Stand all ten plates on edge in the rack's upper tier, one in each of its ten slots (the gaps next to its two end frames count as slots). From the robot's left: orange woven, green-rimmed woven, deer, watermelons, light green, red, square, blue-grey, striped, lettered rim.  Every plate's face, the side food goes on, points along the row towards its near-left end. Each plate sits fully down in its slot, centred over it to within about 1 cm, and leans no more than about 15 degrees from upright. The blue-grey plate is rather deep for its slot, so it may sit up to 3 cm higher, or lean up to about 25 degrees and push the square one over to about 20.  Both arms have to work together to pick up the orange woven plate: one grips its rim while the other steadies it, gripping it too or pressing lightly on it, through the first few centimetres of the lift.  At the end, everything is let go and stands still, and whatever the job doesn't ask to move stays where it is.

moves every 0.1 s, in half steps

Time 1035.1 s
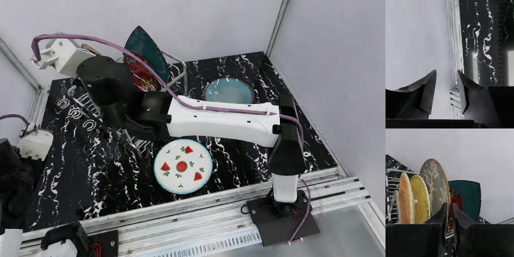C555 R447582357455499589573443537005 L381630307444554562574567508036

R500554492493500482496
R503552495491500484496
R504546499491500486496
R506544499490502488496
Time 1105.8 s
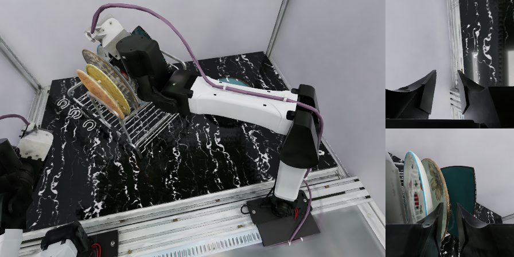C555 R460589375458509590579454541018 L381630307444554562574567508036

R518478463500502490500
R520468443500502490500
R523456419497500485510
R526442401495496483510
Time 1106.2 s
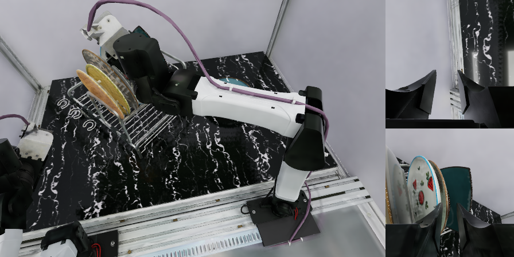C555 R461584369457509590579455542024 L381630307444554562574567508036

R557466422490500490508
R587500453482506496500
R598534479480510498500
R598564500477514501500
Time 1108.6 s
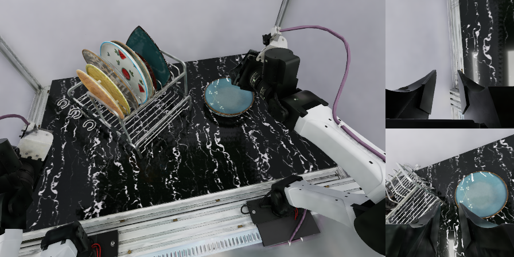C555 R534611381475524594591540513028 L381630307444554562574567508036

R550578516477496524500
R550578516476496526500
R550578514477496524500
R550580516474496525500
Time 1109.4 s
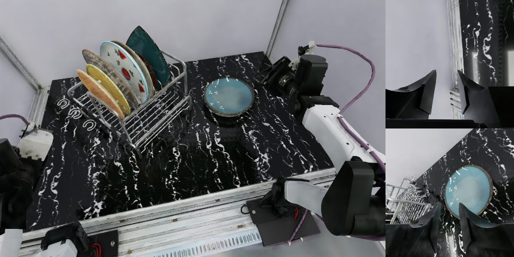C555 R557623389477531592576565497028 L381630307444554562574567508036

R547588518476496528500
R545590517476496528500
R543590517476496530500
R542590517478498530500
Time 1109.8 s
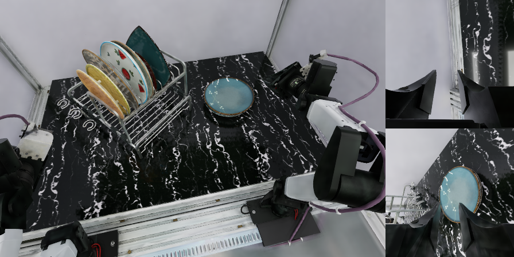C555 R568632394477535591565575487028 L381630307444554562574567508036

R531598517478498528500
R519598518483498525500
R509596516483496521500
R501582506487494516500
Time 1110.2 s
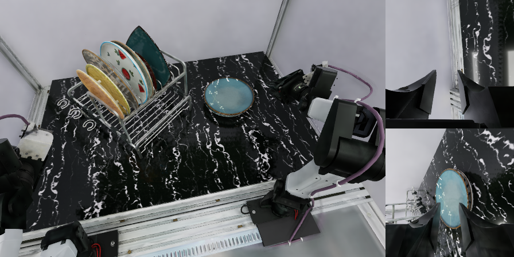C555 R573643399475538589554582480028 L381630307444554562574567508036

R490574500490494510500
R479564494493494505500
R473566492493494503500
R473566490490494500500
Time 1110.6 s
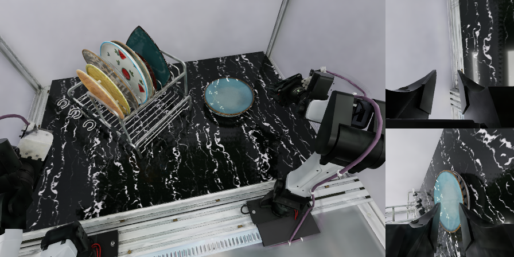C555 R574648400474537589551584481028 L381630307444554562574567508036

R471564492490494500500
R475558491490494498500
R478558489490494498500
R480562488488496498500
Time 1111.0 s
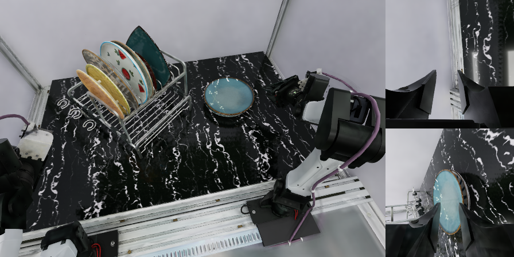C555 R572650401473535590551584482028 L381630307444554562574567508036

R478564487486496497500
R476564487486496497500
R478558485486496497500
R483554484486496497500
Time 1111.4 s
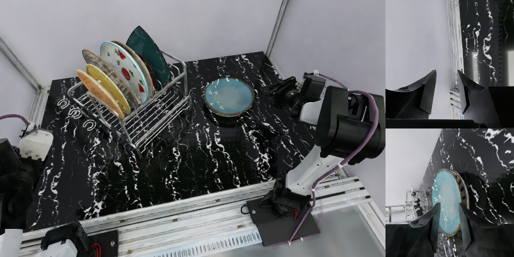C555 R571652402473535590552584482028 L381630307444554562574567508036

R485550483486496497500
R485550483486496499500
R486550481486496499500
R486550481486496499500
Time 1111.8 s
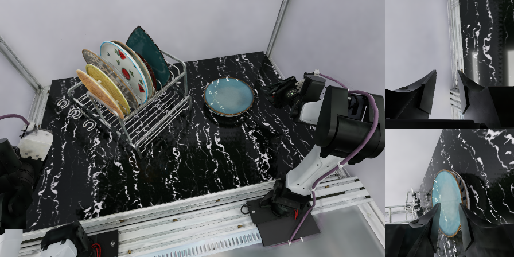C555 R571651402474535590551584483028 L381630307444554562574567508036

R486552481486494499500
R486552481484494499500
R486552481484494499500
R486550481484494499500
R486550481484494499500
R486550481484494499500
R486550481484494499500
R486550481484494499500
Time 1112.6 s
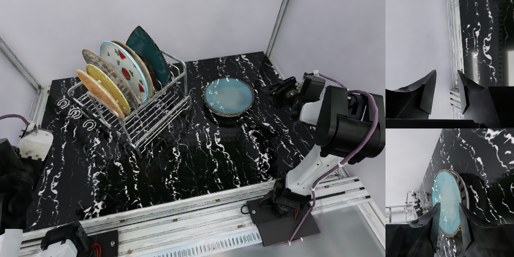C555 R571652402474535590551584482028 L381630307444554562574567508036

R486548481486494499500
R485540483488496498500
R490524488493496496500
R493510493
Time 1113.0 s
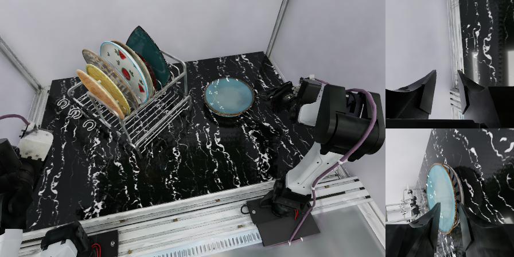C555 R569657400472540587551583478028 L381630307444554562574567508036

R499506496
R498506498
R498504498
R498504498
R498504498
R498504498
R498504498
R495508497503498495500
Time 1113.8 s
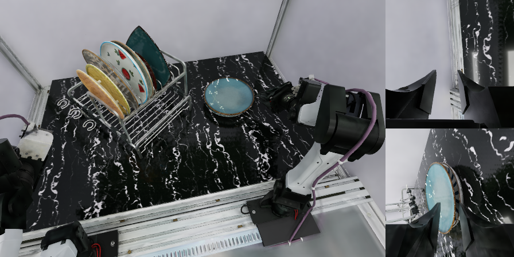C555 R569657400472540587552583478028 L381630307444554562574567508036

R491510496506500493500
R493510496506500493500
R492506500510500492500
R496502507512502492500
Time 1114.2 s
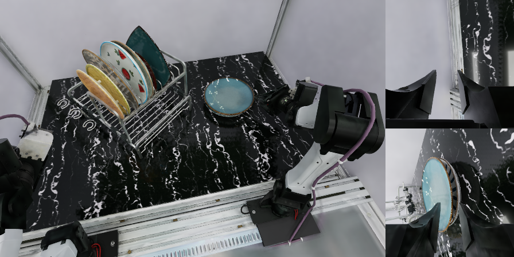C555 R567660398472541587554582479028 L381630307444554562574567508036

R496500507512502492500
R494502509509502496500
R495500513509502498500
R497498514509502498500
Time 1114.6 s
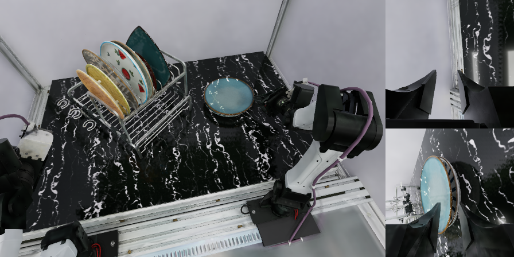C555 R565662398472540587555581480028 L381630307444554562574567508036

R495500513508502502500
R493500513507502504500
R496498511507504504500
R494498511507504506500
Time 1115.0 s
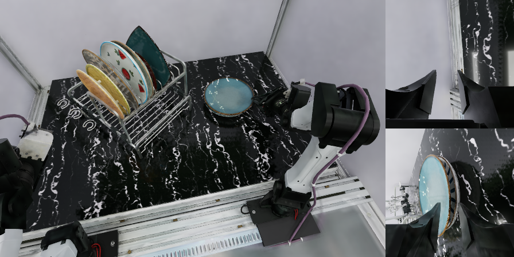C555 R564663399472540587556581481028 L381630307444554562574567508036

R496494511507504506500
R498490512507504506500
R500490510505504505500
R502488509505504505500
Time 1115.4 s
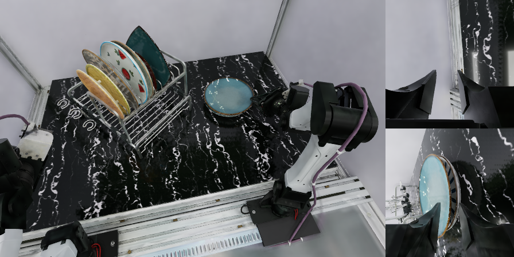C555 R563664400471539588555581482028 L381630307444554562574567508036

R503490507505504505500
R503490507505504505500
R503490507505504505500
R503492507503504505500
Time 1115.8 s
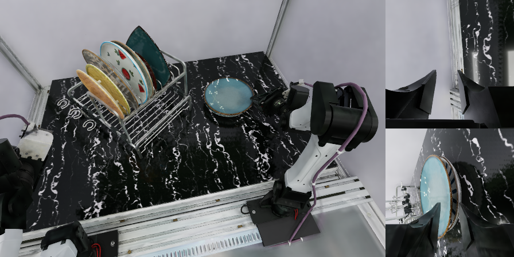C555 R563663400471538588555582482028 L381630307444554562574567508036

R503492505503504505500
R503492505503504505500
R503492505503504505500
R503492505504504503500
R503494505
R503492505
R501492504
R501492504
R501492504
R501492504
R501492504
R501492504
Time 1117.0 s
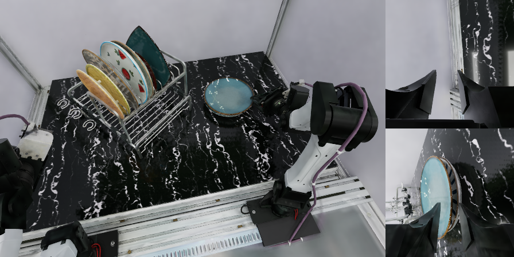C555 R563663400472537589554582482028 L381630307444554562574567508036

R501494504
R502496502
hold
hold
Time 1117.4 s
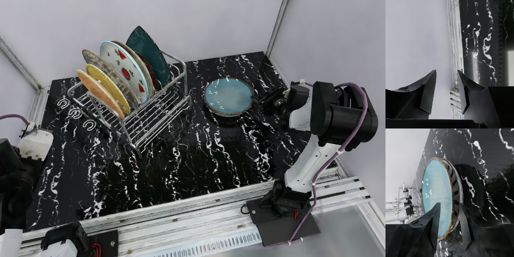C555 R563662400472536589554583483028 L381630307444554562574567508036

hold
R500500500500500502490
R500500500500500502490
R500500500500500502492
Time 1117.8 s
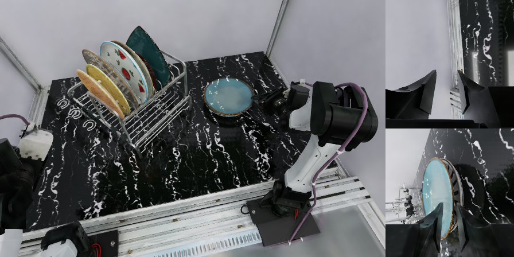C555 R563662401472536589553583483019 L381630307444554562574567508036

hold
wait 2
R499504504
R497508505
R494510507
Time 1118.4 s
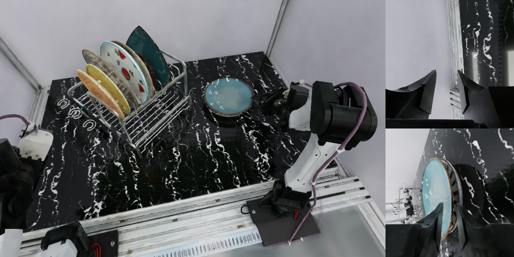C555 R563663401472537589553583482019 L381630307444554562574567508036

R490508508
R488504508
R490500510
R490500510
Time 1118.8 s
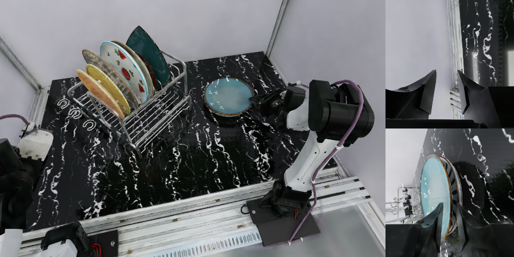C555 R561665401472537588553583482019 L381630307444554562574567508036

R492502511
R494500509
R498496508
R501494506
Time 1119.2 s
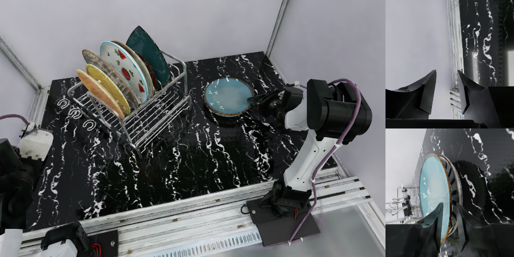C555 R560666401472537588553583482019 L381630307444554562574567508036

R501494506
R501494506
R501494506
R499494504
R499494504
R499494504
R499494504
R499494504
R499496504
R501494504
R501494504
R501496504
R501494504
R501494504
R501496504
R501494504
R501494504
R501494504
R501494504
R501494504
R501494504
R501496504
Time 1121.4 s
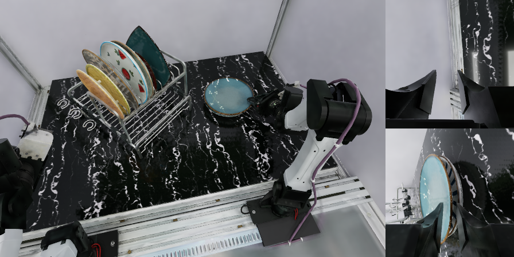C555 R560666402472537589553583482019 L381630307444554562574567508036

R501496504502500500482
R503498505502500500482
R504498503502500500489
R503496505
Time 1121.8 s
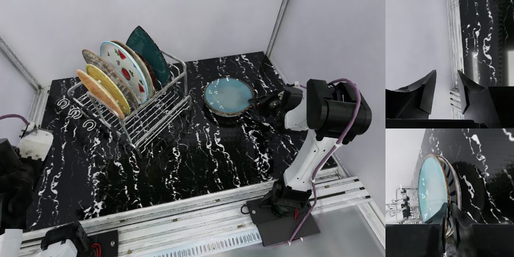C555 R561666402473538589553583481005 L381630307444554562574567508036

R504490503503500496500
R505484503501500494500
R506468501499500485496
R506454501494500478496
R504434501490500467496
R503420505490498461496
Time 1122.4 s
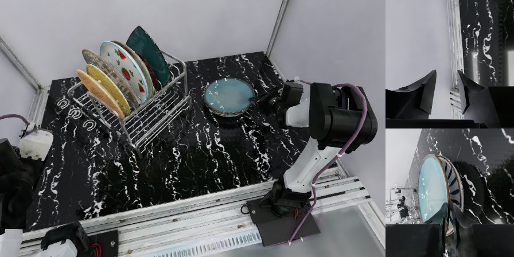C555 R561663401477545586560576477005 L381630307444554562574567508036

R500404508487498452496
R498394510486498450496
R496390509486498446496
R496390507488500447496
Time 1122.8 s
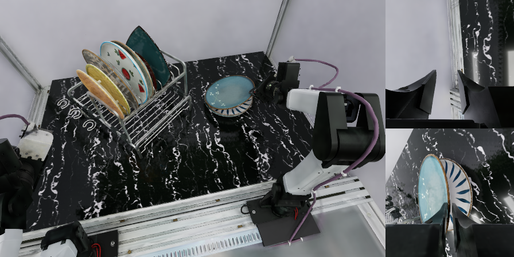C555 R559652403487558581577557472005 L381630307444554562574567508036

R497396505488500447496
R497400504487500444496
R496396497491498443496
R493392493495494444496
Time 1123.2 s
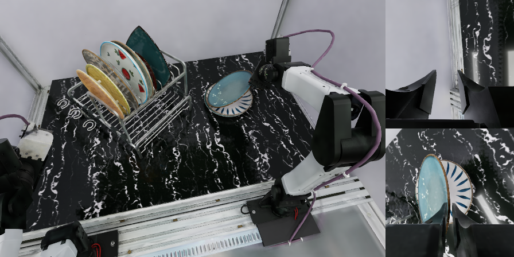C555 R555640402501566575590532471005 L381630307444554562574567508036

R489382485508486449496
R482370480517480455496
R479358475530472461496
R477338471540468465496
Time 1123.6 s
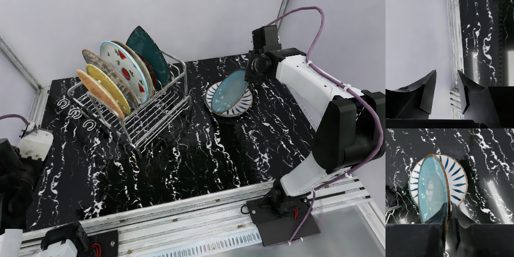C555 R551632398506568573598510483005 L381630307444554562574567508036

R485348483541476478496
R483338484546474483496
R478334485548472485496
R472328476550466484496
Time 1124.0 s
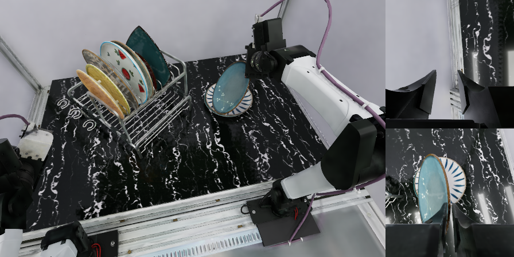C555 R547621393501561579600500499005 L381630307444554562574567508036

R477346483547472489496
R473336480551470492496
R468332475553466492496
R471354482546472495496
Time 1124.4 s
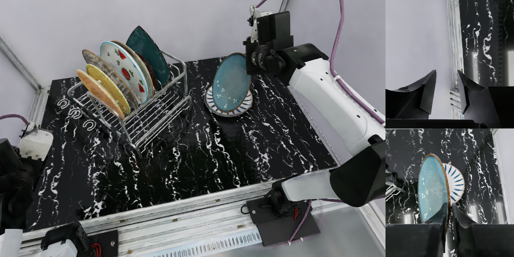C555 R544610388493553585599491513005 L381630307444554562574567508036

R463340472548468494496
R457330463552464494496
R467348471547472497496
R461336459549468498496
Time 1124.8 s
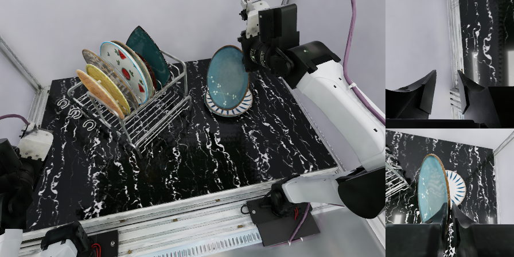C555 R538599383482546587595484528005 L381630307444554562574567508036

R477360473542478503496
R466348458546474497496
R453336441549468498496
R462352447547474499496
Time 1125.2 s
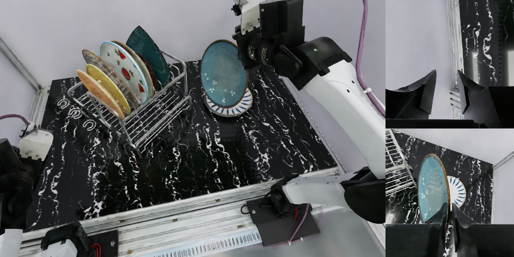C555 R530590377471541587588475541005 L381630307444554562574567508036

R456336438549472502496
R482360460544486507496
R471350451544484503496
R448342465544482505496
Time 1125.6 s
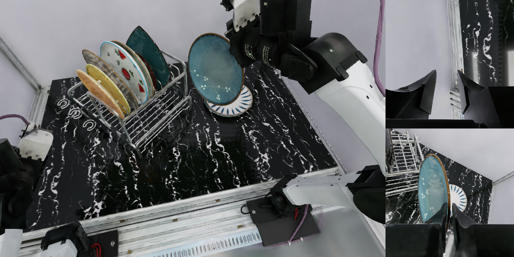C555 R523580369461534585580467550005 L381630307444554562574567508036

R462358476540488506496
R444350495539490508496
R460380518531498510496
R469394530527504510496
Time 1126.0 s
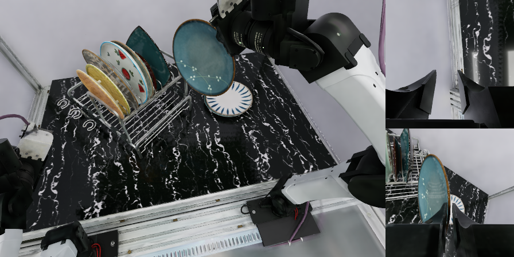C555 R513569367454529584574461554005 L381630307444554562574567508036

R479408531524504513496
R493416523523506515496
R499414516523506515496
R502410513525506517496
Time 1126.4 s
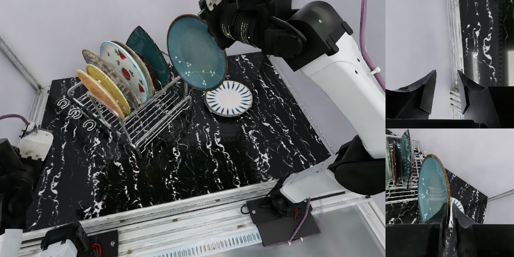C555 R509568371455530584574460554005 L381630307444554562574567508036

R502408513525504519496
R500410512525504519496
R499412514523504519496
R497412514523504519496
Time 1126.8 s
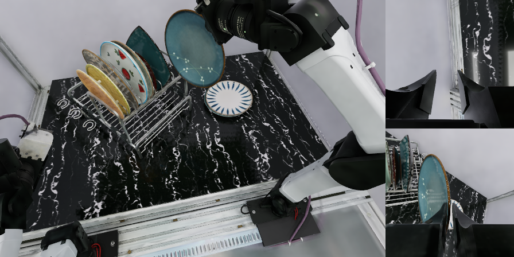C555 R507566372455530584574459554005 L381630307444554562574567508036

R502416511523504519496
R507420506523504519496
R512422502523504519496
R512420502523504519496
R512420502523504519496
R512420502523504519496
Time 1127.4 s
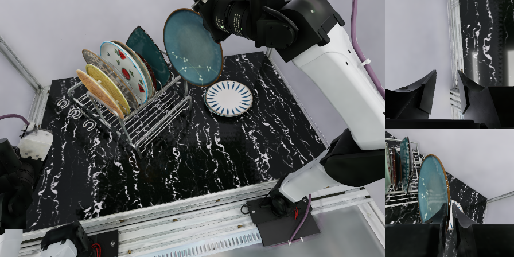C555 R507566373455530584574459554005 L381630307444554562574567508036

R510420502523504519496
R510418502525504519496
R509418504525504519496
R509418504525504519496
R509418504525504519496
R509418504525504519496
R509418504525504519496
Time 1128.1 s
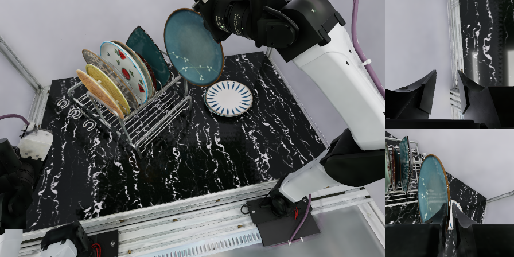C555 R507565373455530584574459553005 L381630307444554562574567508036

R507422504523504519496
R505430503521502519496
R502444502517500518496
R500458502513500515496
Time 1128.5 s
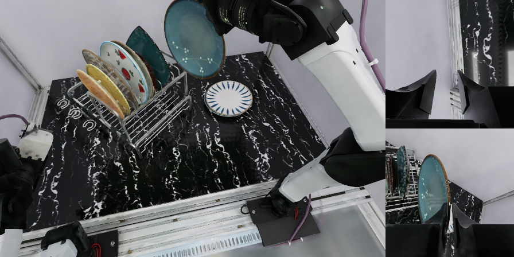C555 R508561373456525586575458551005 L381630307444554562574567508036

R500464502512500513496
R498464502512500513496
R500464502512500513496
R498464502511500515496
R498464502511498515496
R498464502511500515496
R498466502509498514496
R498466500510498512496
R498466500510498512496
R498466500510500512496
R498466500510500512496
R498466500510498512496
R498466500510498512496
R498466500509498514496
R498466500509498514496
R498466500509498514496
R498466500510498512496
R498466500510498512496
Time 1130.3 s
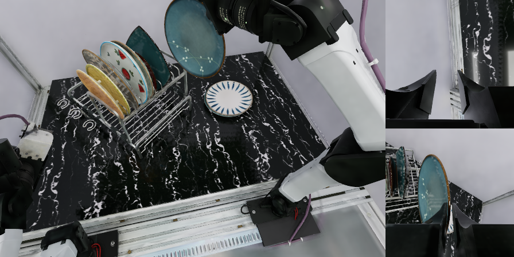C555 R508560374456524587576458550005 L381630307444554562574567508036

R498468500510498512496
R498468500510498512496
R498468500510498512496
R498470500508498512496
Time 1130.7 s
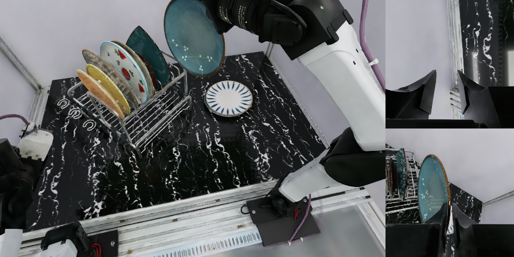C555 R508560374456523587576458550005 L381630307444554562574567508036

R498472500508498512496
R498472498508498512496
R498472498508498510496
R498472498508498510496
R500472498508498510496
R481474512508498510496
R464476525508498510496
R443480541508498510496
R421490557507498507496
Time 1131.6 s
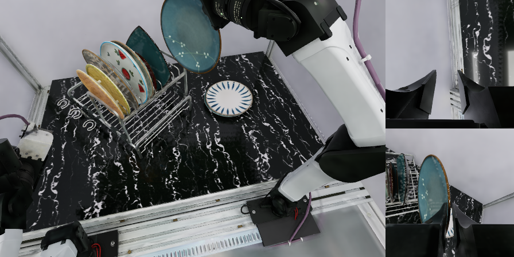C555 R505558377456521587577459549005 L381630307444554562574567508036

R426496554505498505496
R424500554505498505496
R428498551507498506496
R441486541509500508496
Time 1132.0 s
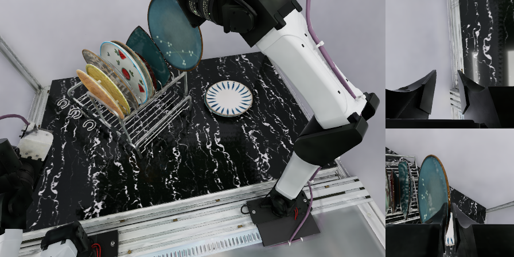C555 R493563385455524586575458551005 L381630307444554562574567508036

R438486543508500510496
R441488541508500510496
R445490542508500510496
R457492532507500507496
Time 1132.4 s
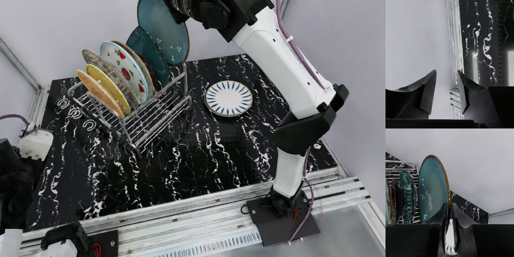C555 R485564391455523586575458550005 L381630307444554562574567508036

R464494525507500507496
R470492518507500507496
R474490515507500507496
R474486515508500510496
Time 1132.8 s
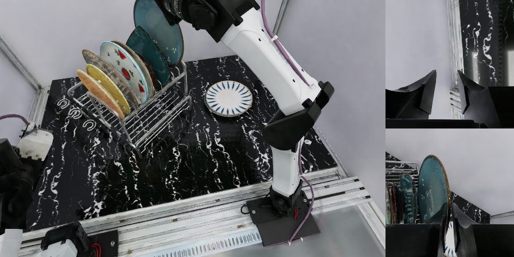C555 R481567394455524586575458551005 L381630307444554562574567508036

R477486514508500510496
R479488512508500510496
R480492510509500508496
R480498510507500507496
